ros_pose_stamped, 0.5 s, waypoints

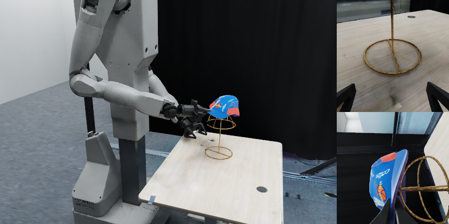R 451 -7 283, 79 60 -13, -10 -8 -99, 5. L 367 176 56, 84 -49 -23, -51 -86 1, 89. Base. Camera 749 -1378 785, -33 88 -34, 94 35 0
right_pose: {position: {x: 0.4510, y: -0.0073, z: 0.2834}, orientation: {x: -0.673, y: 0.332, z: -0.292, w: 0.593}}
right_gripper: {position: 0.0055}
left_pose: {position: {x: 0.3672, y: 0.1764, z: 0.0563}, orientation: {x: 0.758, y: -0.204, z: 0.597, w: 0.165}}
left_gripper: {position: 0.0892}
base: {forward: 0.0000, left: 0.0000, turn_left: 0.000}

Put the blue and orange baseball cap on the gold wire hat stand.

right_pose: {position: {x: 0.4538, y: -0.0062, z: 0.2746}, orientation: {x: -0.667, y: 0.329, z: -0.295, w: 0.599}}
right_gripper: {position: 0.0000}
left_pose: {position: {x: 0.3675, y: 0.1763, z: 0.0563}, orientation: {x: 0.759, y: -0.204, z: 0.596, w: 0.166}}
base: {forward: -0.0001, left: -0.0001, turn_left: 0.000}
